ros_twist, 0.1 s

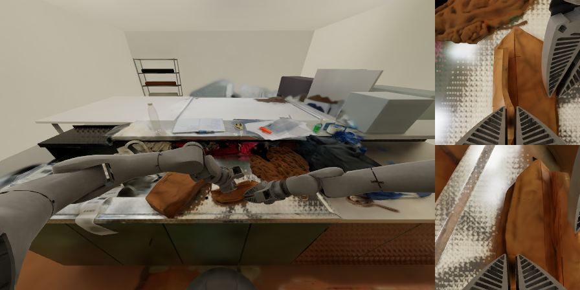R 476 -135 47, 36 52 -77, 79 28 55, 8. L 507 -72 107, 43 -41 -80, -90 -24 -36, 8. Base. Camera 63 24 661, 84 0 -54, -1 -100 0

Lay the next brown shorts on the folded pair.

right_twist: {linear: {x: 0.016, y: 0.009, z: 0.018}, angular: {x: 0.00, y: -0.05, z: 0.03}}
right_gripper: {position: 0.000}
left_twist: {linear: {x: -0.045, y: -0.025, z: -0.026}, angular: {x: 0.09, y: -0.12, z: -0.06}}
left_gripper: {position: 0.000}
cmd_vel: {linear: {x: 0.000, y: 0.000}, angular: {z: 0.00}}
